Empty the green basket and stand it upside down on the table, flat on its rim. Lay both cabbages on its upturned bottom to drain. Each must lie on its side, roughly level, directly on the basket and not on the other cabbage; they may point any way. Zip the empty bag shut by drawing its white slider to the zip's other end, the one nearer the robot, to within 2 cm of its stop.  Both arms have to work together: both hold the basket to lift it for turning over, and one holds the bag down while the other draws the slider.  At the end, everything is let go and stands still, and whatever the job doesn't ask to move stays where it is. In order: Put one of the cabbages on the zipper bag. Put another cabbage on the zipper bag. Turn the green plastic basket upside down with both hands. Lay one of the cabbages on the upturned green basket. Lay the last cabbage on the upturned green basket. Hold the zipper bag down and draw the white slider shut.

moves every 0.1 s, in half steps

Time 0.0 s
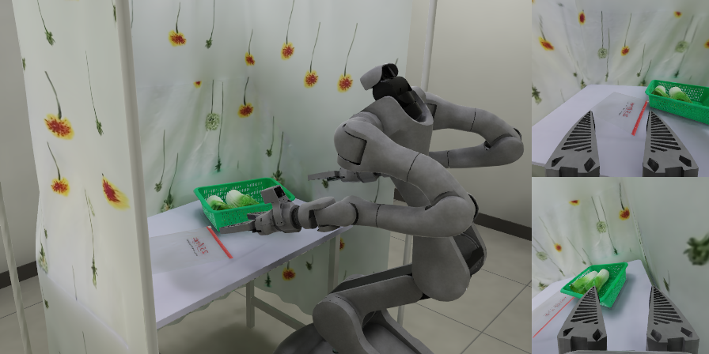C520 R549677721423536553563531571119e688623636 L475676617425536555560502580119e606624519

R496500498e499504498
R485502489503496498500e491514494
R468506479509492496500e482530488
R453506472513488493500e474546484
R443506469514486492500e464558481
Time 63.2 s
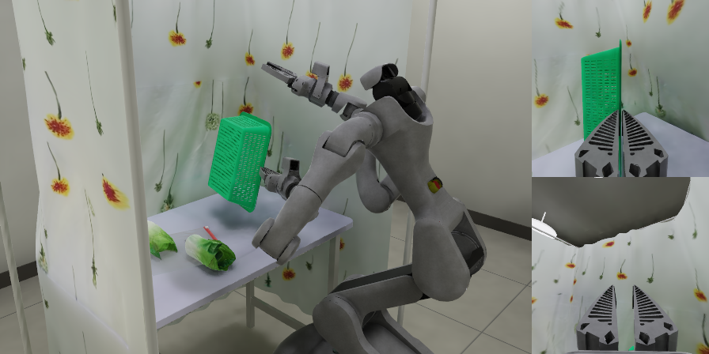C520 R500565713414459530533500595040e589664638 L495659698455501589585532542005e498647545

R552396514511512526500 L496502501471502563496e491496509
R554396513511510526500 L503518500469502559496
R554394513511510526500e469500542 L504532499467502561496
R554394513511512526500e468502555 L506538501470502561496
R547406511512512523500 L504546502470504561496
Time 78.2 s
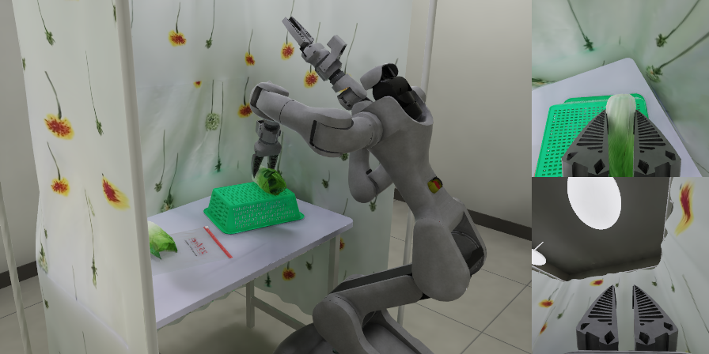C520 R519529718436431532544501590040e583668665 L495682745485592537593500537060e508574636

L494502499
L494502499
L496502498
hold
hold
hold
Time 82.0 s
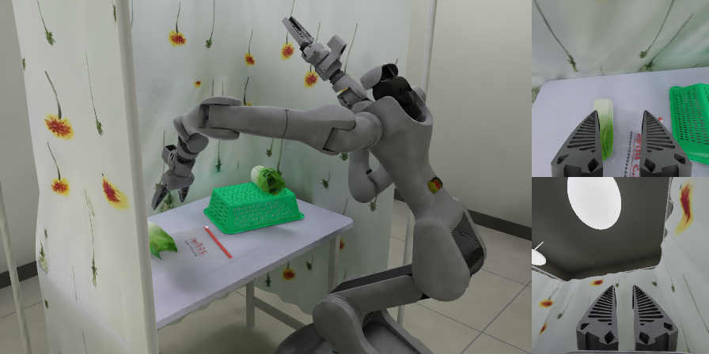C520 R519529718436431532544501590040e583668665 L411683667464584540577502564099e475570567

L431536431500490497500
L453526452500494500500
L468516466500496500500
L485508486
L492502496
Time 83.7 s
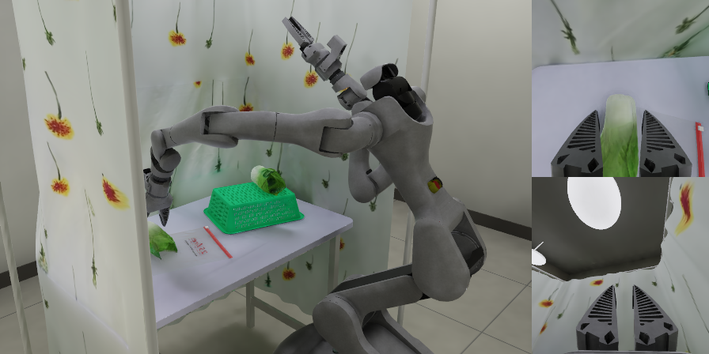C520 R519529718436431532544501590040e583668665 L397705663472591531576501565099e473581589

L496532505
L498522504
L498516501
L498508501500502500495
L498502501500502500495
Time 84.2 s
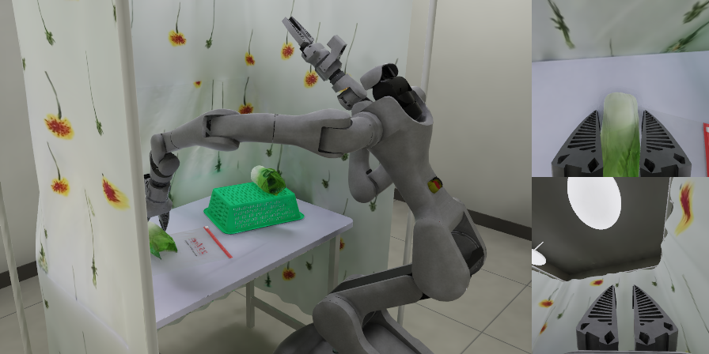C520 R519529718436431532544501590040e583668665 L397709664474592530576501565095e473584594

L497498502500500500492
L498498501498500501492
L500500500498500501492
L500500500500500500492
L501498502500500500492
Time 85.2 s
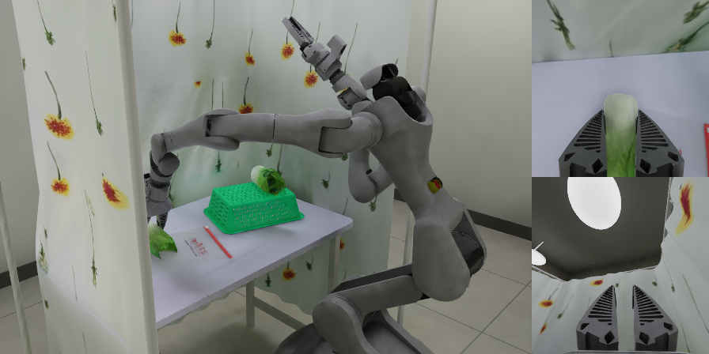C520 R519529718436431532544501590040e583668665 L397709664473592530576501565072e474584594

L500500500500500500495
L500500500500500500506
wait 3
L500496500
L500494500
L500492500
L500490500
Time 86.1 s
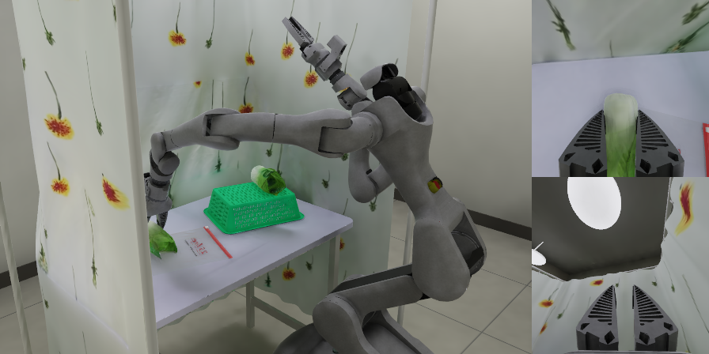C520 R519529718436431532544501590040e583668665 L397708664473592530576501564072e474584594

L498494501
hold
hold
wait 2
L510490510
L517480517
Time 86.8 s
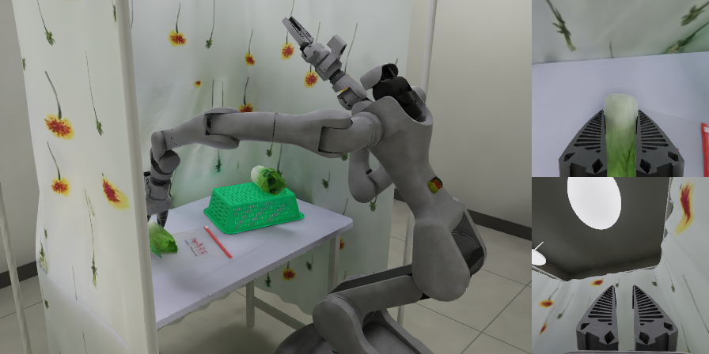C520 R519529718436431532544501590040e583668665 L398707664473592529576502565072e474582594

L533456535502504499500
L543440546500506500500
L556420561501508502500
L566410571501510502500
L570406573501510502500
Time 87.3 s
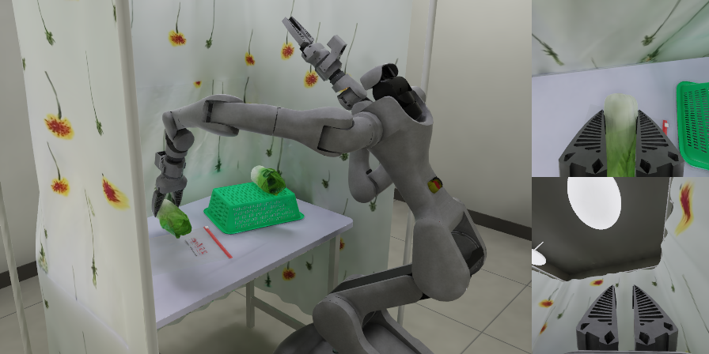C520 R519529718436431532544501590040e583668665 L411691677475592531580501560072e476573593

L570406573500510500500
L573416578500510500500
L576426581501510502500
L583450585501512502500
L591468592500514500500
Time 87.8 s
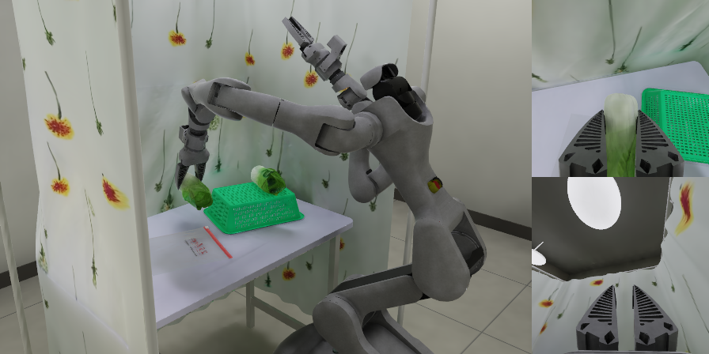C520 R519529718436431532544501590040e583668665 L431674697478592533585501553072e481565601

L600486598498514501500
L602496601500512503500e528510563
L600508601501512502500e529520565
L597522593500512497500
L589530586499510498500
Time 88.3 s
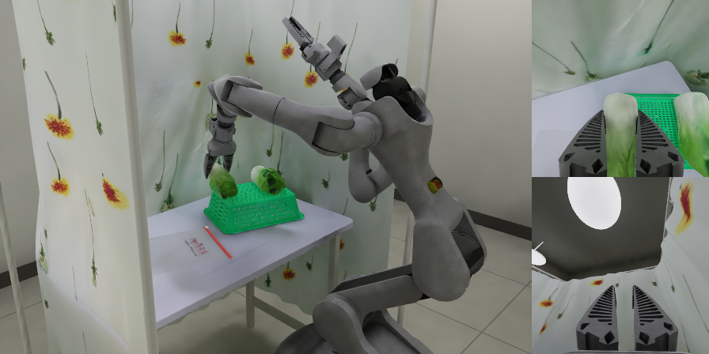C520 R519529718436431532544501590040e583668665 L454674721481592535590501544071e489567617

L587536580500510500500
L569540561500508500500
L549538548500506500500
L527532530
L513528515
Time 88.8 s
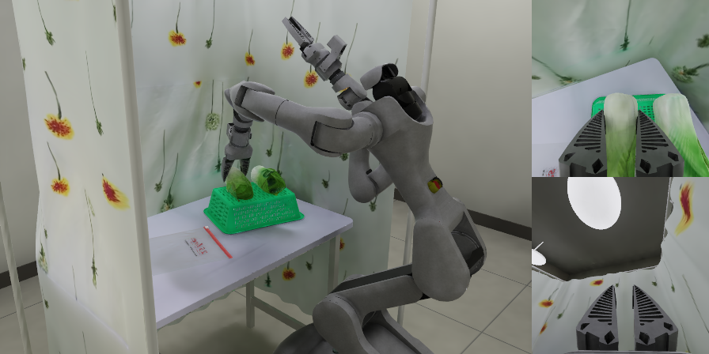C520 R519529718436431532544501590040e583668665 L467682732484592536592501539071e497573628

L501520504
L497512502
L497506502
L497504502
L495502504
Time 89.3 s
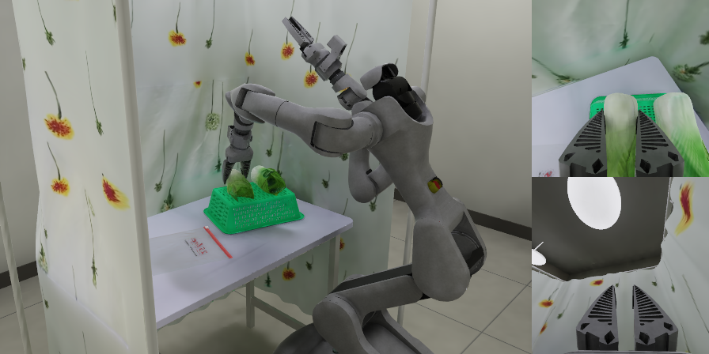C520 R519529718436431532544501590040e583668665 L468684733484592536592501539071e497574629

L494502502
L496502501
hold
hold
hold
hold
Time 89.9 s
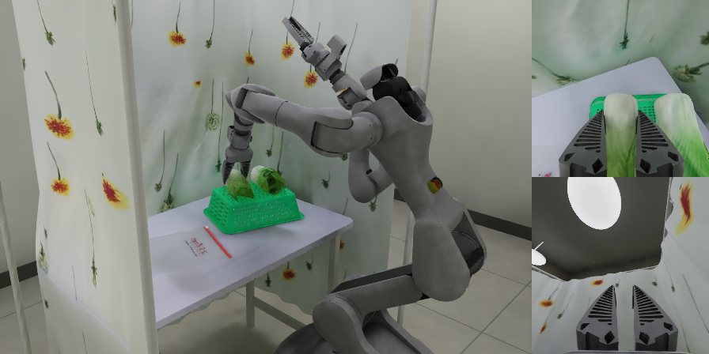C520 R519529718436431532544501590040e583668665 L467684733483592536592501540071e497574629

L497500500500500500525
L500500500500500500525
L500500500500500500515
hold
hold
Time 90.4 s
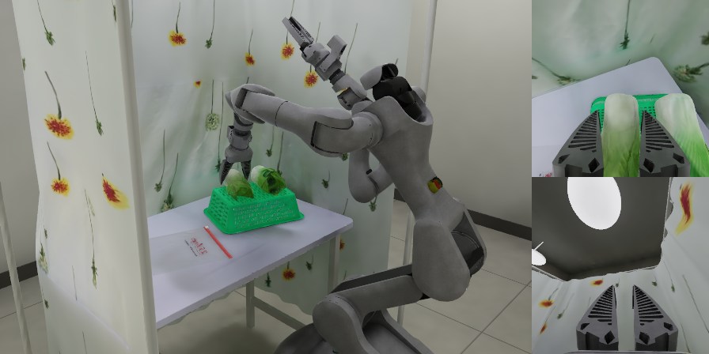C520 R519529718436431532544501590040e583668664 L467684733483592536592501540094e497574628

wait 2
R491512501498500497495 L502490499503500500500
R484524502497498492495 L503478498
R466552505492504489495 L505450496507498507500
R453574507485510486500 L506428495512496513500
R437600511482512481495 L504406485515494514500
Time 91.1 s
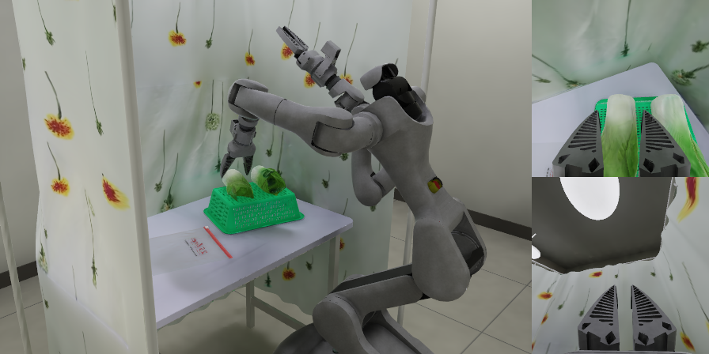C520 R511539718432438539548504588032e589670661 L468675731477588540591505541094e491568620

R428616513481510477495 L498390477518492514500
R422624512482506476495 L489388464521490515495
R419624511482504476495 L483396453522490514495
R421624507482502476495 L474436440527490513492
R424624503482500476495 L466468428530490515492e467486386
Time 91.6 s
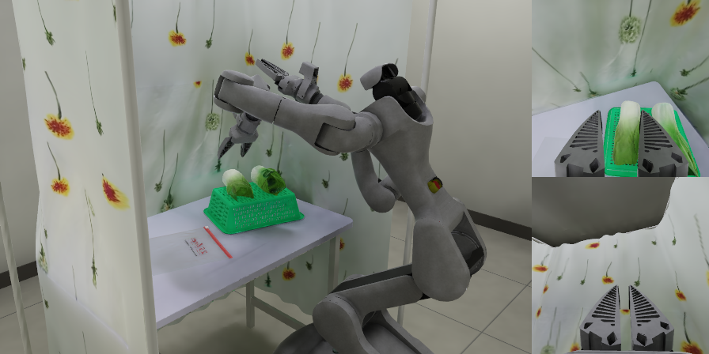C520 R492568719423459550552507585021e598673653 L464656720462575553586509550085e482561596

R428628493482496476495 L463520411532490514492e463520386
R432628480485492476495 L465534414536492516492
R434632466485488476495 L468564407535492512492
R435634453485484476495 L471582405536494509492
R435636448485482476495 L473596414532496507492
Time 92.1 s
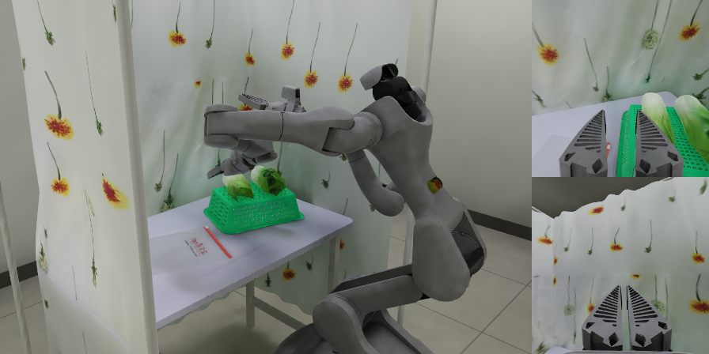C520 R476599713413481546546508589011e604673647 L454668699450549571583505555068e473579572

R437634447485482476495 L477608423526500506492
R434636446487484475495 L478622435522504506492
R433634445487484475495 L479634444519504506492
R431632446487484475500 L485628454517508507492
R431630449490484475500 L492622461515510507492
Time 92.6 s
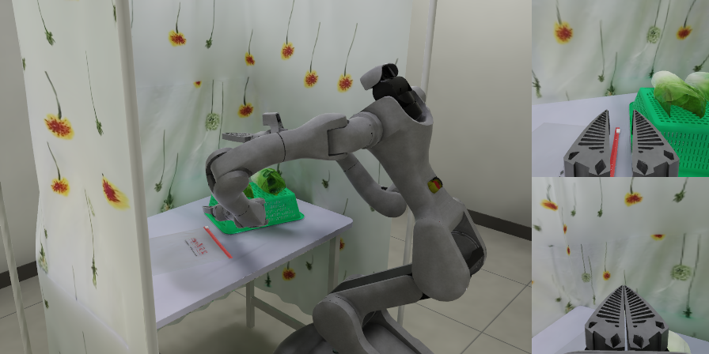C520 R459632700406505535535509593000e604672644 L449695686451530582586501551050e473607565

R429622455494484475500 L496590471509508506492
R429620460497482472500 L502560482506506505492
R431614466501480470500e447498550 L501526494504504502492
R431610469502480469500 L503510498500502500492
R434606473504476468500 L501498502500500500492
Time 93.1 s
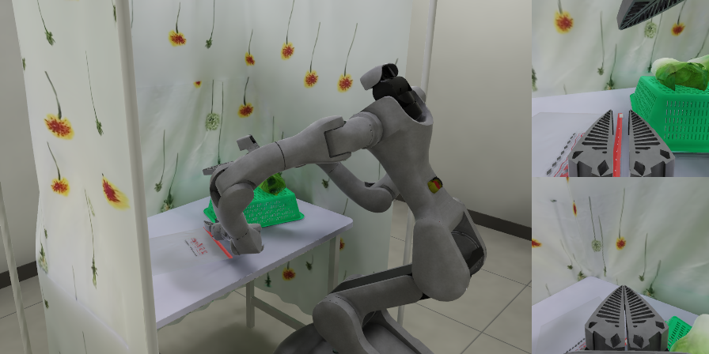C520 R442662690406530518520502598000e593670653 L449705683453525585588501548033e475618567

R436604472505472467500 L498498501501500502495
R442600478507470465500
R445596478506466464500
R448594479505464462500 L500496503
R450592485505464462500
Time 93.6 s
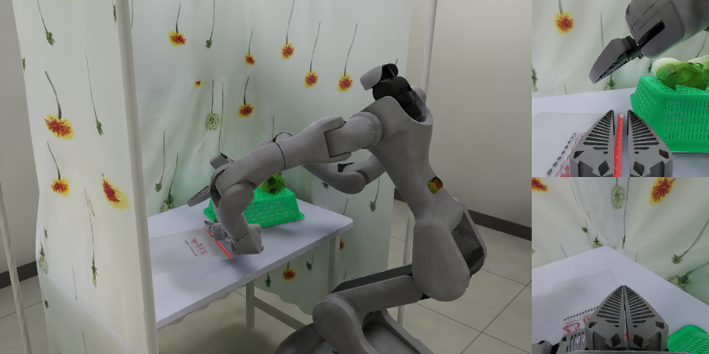C520 R429690681420559493489498599000e574662673 L449705683453525585588502548030e475618567

R462562495505474472500
R473528507503484483500
R475534493502482482500
R472550488502478479500
R471548494503486483500
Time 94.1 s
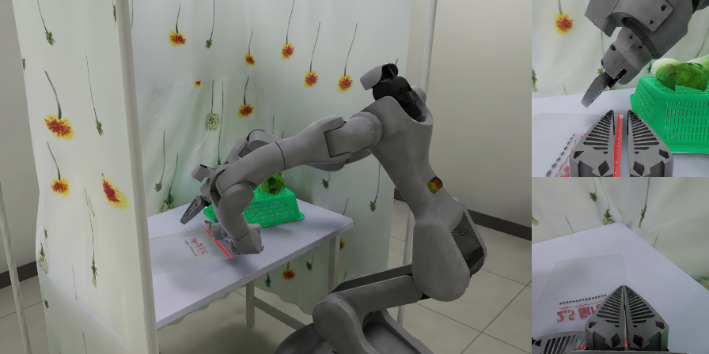C520 R423705679436574481471500596000e559647683 L449705683453525585588502548030e475618567

R473546497502494489500
R483542490501496494500
R490530493
R496522495
R498518497
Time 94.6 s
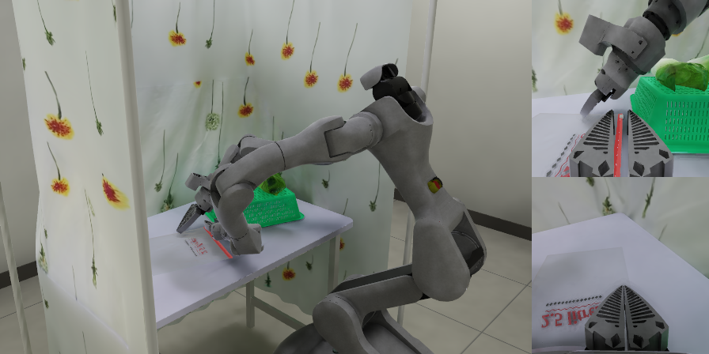C520 R420713679439576480469500595000e553641680 L449705683453525585588502548030e475618567

R499514498
R499512498
R503510500
R506510501
R506510501
R506510501
R506510501
R506510501
R506510501
R506510501
R506510501
R506508501
R506508501
R506510501
R506508501
R506508501 L498504504499500498500
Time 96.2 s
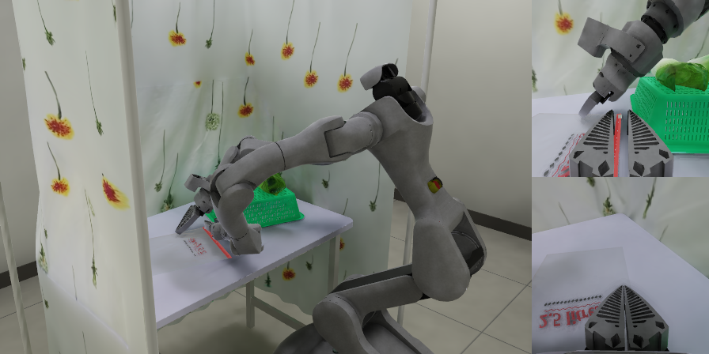C520 R419714678438576480469500595000e553641680 L449705683453525585588502548030e475618567

R506508501 L495508506
R504508499 L489516515495500496500
R506508501 L485524521492500496500
R506508501 L483524527490500497500
R506508501 L481526531490500497500
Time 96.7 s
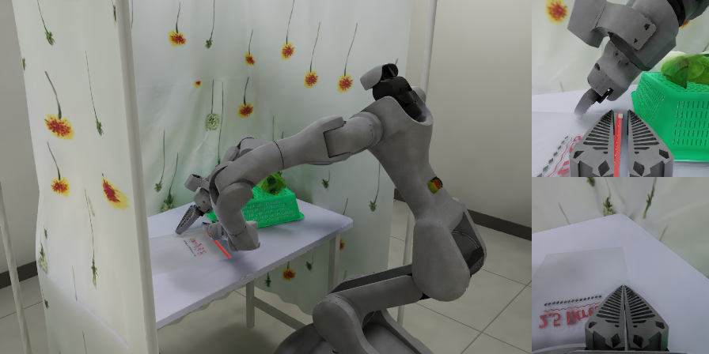C520 R419714678438576480469500595000e553641680 L446709688454530584588501548030e474618571

R506508501 L484522529492500496500
R506508501 L488520524495500496500
R506508501 L492514516
R506508501 L494514509
R506508501 L498514504
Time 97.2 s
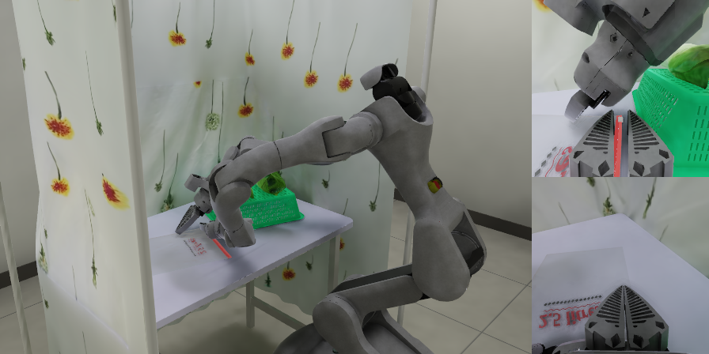C520 R419714678438576480469500595000e553641680 L443712692454532583588501548030e474618575

R506508501 L498512501
R506508501 L500508500499500498495
R506508501 L499508498499500498495
R506508501 L499506498499500498492
R506508501 L499506498499500498492
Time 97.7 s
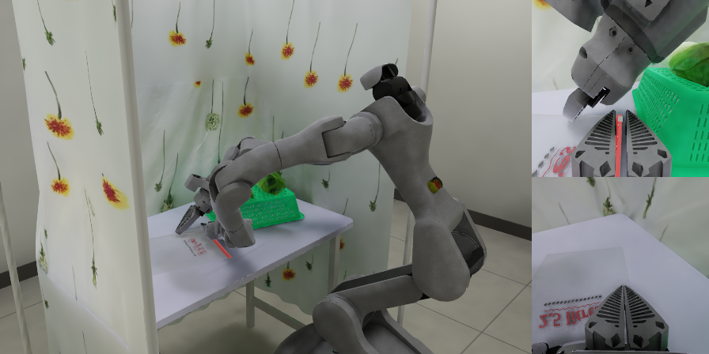C520 R419714678438576480469500595000e553641680 L443713693455533583588501547020e474618576

R506508501 L499504498499500498492
R506508501 L499504498498500501493
R506508501 L499502498498500501494
R506508501 L499500498500500500495
R506508501 L500500500500500500495
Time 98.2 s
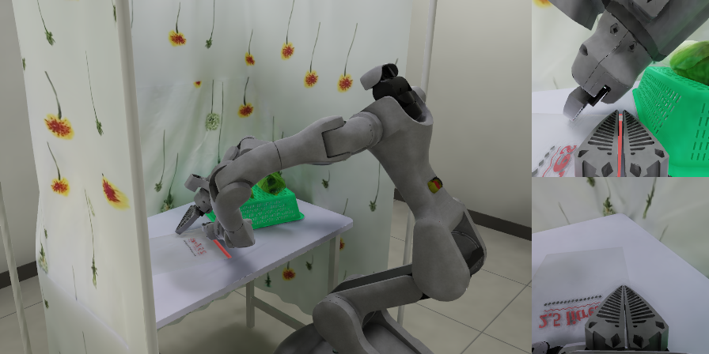C520 R419714678438576480469500595000e553641680 L443713693455533583588501548009e474618576

R506508501 L500500500500500500495
R506508501 L500500500500500500495
R506508501 L500500500500500500506
R506508501
R506508501
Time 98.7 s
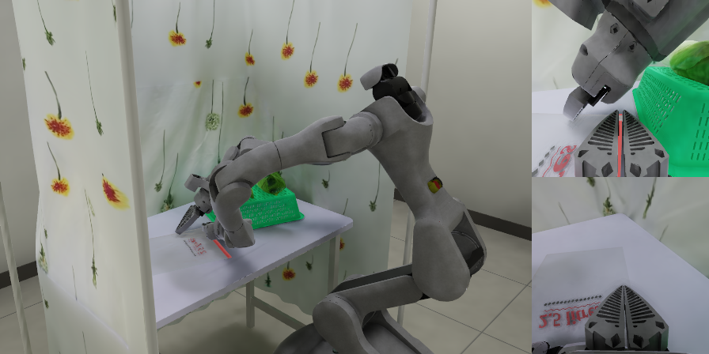C520 R419714678438576480469500595000e553641680 L443713693455533583588501548009e474618576

R506508501
R506508501
R506508501
R506508501
R506508501
R506508501
R506508501
R506508501
R506508501
R506508501
R506508501
R506508501 L500500497
R506508501 L502500496
R506508501 L503500493
R506508501 L503500493
R506508501 L502500496
R506508501
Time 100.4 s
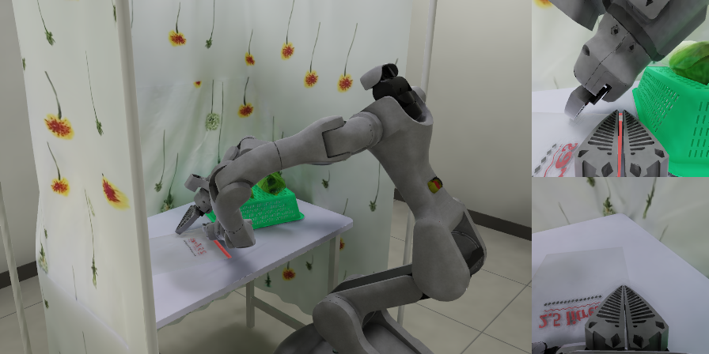C520 R419714678438576480469500595000e553641680 L443713692455533583588501548009e474618575

R506508501
R506508501
R506508501
R506508501
R506508501
R506508501
R506508501
R506508501
R506508501
R506508501
R506508501
R506508501 L504500492
R506508501 L507500485
R506508501 L513500473
R506508501 L519500462
R506508501 L524498448
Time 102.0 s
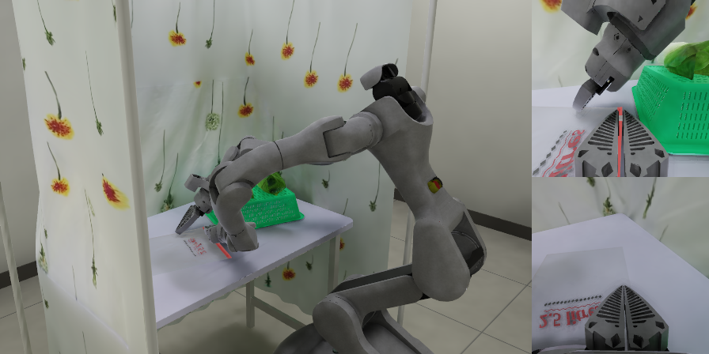C520 R419714678438576480469500595000e553641680 L446713685455533583588501548009e474618570

R506508501 L527498441
R506508501 L527498439
R504508502 L528498440
R504508502 L528500440
R504508502 L528500440
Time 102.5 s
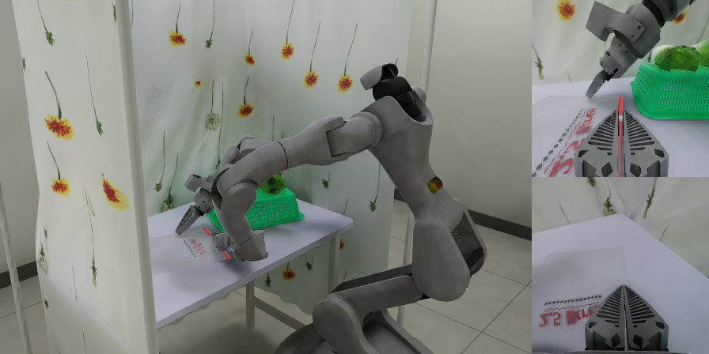C520 R419714678438576480469500595000e553641679 L454713670455533583588502548009e476617560

R504508502 L529498437
R504508502 L529498437
R505508504 L530500439
R505508504 L530500439
R506508501 L530500439
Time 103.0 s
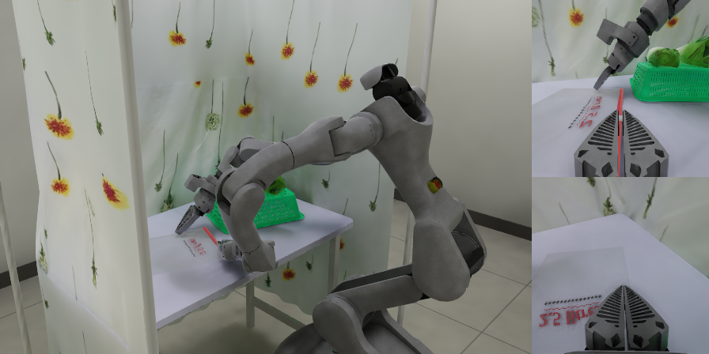C520 R419714678438576480469500595000e553641679 L461713655455533583588502548009e480616549

R506508501 L530500439
R504508502 L526500444
R504508502 L524500448
R505508504 L519500462
R507508503 L516500471e503498493
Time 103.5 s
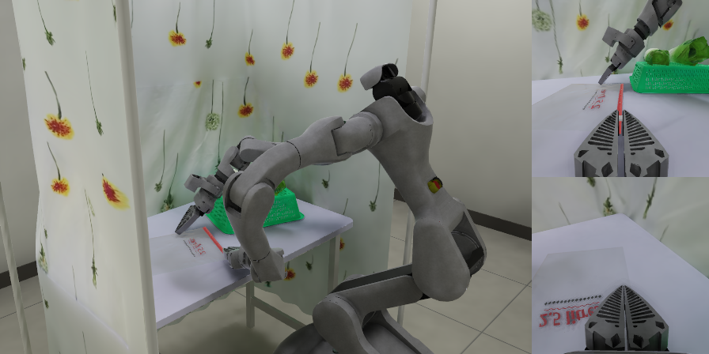C520 R419714678438576480469500595000e553641679 L467713642454533583588501548009e483616541

R507508503 L510500483e498498504
R507508503 L504498495
R505508504
R505508504
R505508504
R505508504
R505508504
R505508504
R505508504
R505508504
R505508504
R505508504
R505508504
R505508504
R505508504
